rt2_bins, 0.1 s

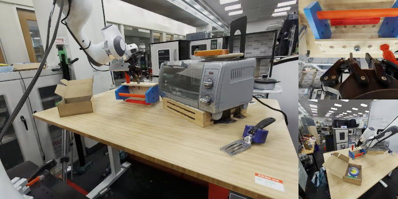R 785 145 156, 58 -2 -81, 4 100 0, 38. Camera -18 -437 299, 81 51 -28, 51 -85 -7

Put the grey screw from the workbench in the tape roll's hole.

0 128 128 128 128 128 128 140
